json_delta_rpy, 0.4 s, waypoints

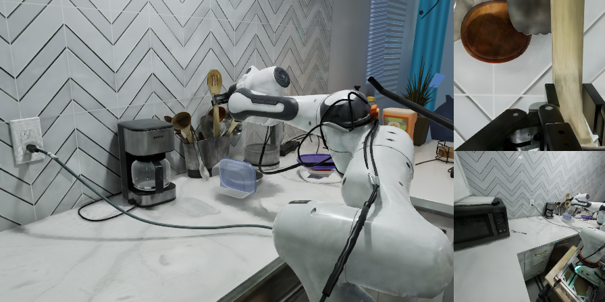R 694 609 290, 38 86 -33, -91 41 -1, 23. Camera -535 -57 483, 86 44 -26, 45 -89 0

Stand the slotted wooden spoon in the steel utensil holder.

{"arm": {"position": {"x": 16.4, "y": -4.6, "z": -85.4}, "rotation": {"roll": 2.6, "pitch": 5.6, "yaw": -0.7}, "grip": 0.00}}
